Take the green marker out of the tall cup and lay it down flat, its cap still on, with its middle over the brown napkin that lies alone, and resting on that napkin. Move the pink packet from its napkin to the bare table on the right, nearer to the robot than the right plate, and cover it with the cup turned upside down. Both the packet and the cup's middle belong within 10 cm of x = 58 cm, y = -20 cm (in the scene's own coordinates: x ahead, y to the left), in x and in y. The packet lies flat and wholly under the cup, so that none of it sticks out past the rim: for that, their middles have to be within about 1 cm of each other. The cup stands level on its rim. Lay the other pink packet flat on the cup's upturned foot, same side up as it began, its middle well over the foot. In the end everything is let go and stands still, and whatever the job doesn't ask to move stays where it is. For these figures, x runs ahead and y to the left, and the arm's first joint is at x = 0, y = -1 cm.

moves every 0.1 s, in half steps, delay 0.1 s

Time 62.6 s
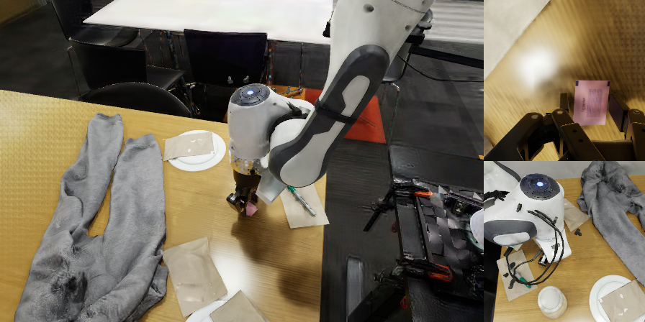C546 R503663361500600500435500424042e578510348

R496500501501502501490
R497470500500502500493
R500440500500500500493
R507400521500510500493
R520364539500518497490
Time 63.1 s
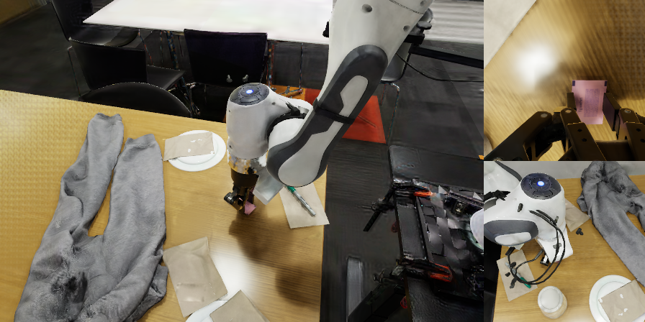C546 R501661362498600500434499425034e578509348

R540344562499530496490
R547376549497526494490
R559380557497530494490
R564386563497536494490
R566376576497542494490
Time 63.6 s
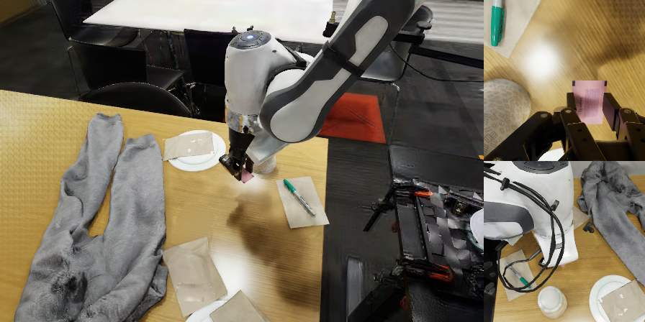C546 R501640373497600501423498436034e588499347

R567370588497546494490
R569368595496548496490
R566402590494544494490
R560438579494536494490
R550470563494530494490
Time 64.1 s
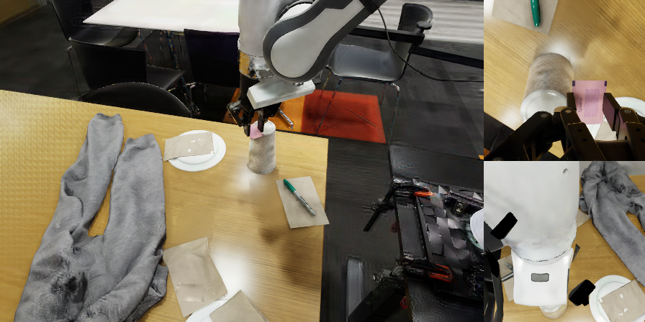C546 R508621392497600502408498460034e599491347

R540490548494524494490
R531506528494516494490
R523514514494510494490
R517522505494506494490
R513522504494506497490
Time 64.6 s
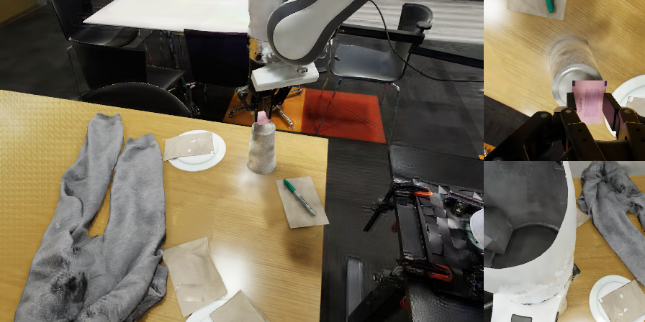C546 R513620401498600502404499471034e600490348

R511520506494504497490
R509516506
R506514506
R504516504
R506516503
